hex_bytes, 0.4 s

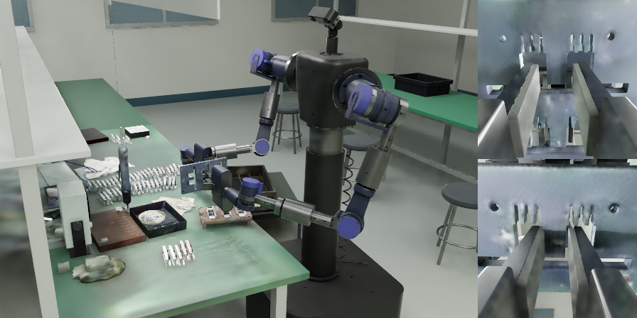R -88 725 1836, 49 0 -87, 0 100 0, 14. L -121 725 1780, -47 1 88, -2 -100 1, 20. Camera 903, 0 34 94, 100 0 0

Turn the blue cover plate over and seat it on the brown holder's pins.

800800800800800800FFF7FF7F3825800800800C7F
